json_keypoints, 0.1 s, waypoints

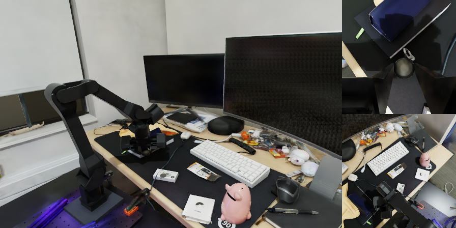R 282 15 55, 38 31 -87, 63 -78 0, 35. Camera -295 -565 508, 75 56 -33, 58 -81 -5
{"arm": {"points": [236.1, -21.6, 160.1, 264.5, 36.6, 55.4, 299.1, -6.1, 55.4]}}

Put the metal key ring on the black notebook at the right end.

{"arm": {"points": [271.7, -54.1, 179.7, 311.9, -4.9, 74.9, 335.5, -48.9, 75.2]}}
